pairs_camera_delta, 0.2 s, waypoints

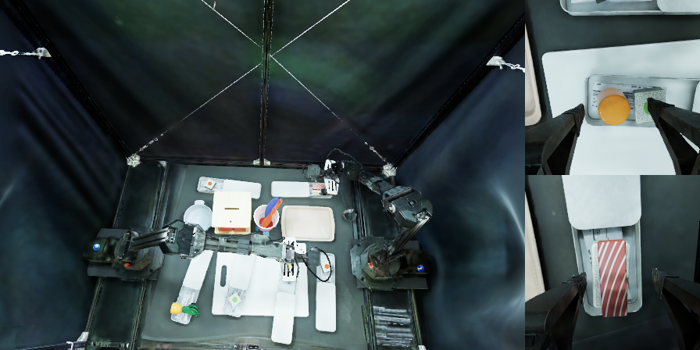R 257 48 1303, -30 38 88, 6 -91 41, 63. L 116 335 1128, 29 42 86, -5 90 -43, 63. Camera 1234, 2 -43 -90

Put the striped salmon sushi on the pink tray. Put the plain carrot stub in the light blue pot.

R: position x=+2 y=+9 z=+5 rotation rx=-1.2 ry=+0.5 rz=-0.4 | L: position x=-6 y=+6 z=+17 rotation rx=+0.0 ry=-2.1 rz=+0.4
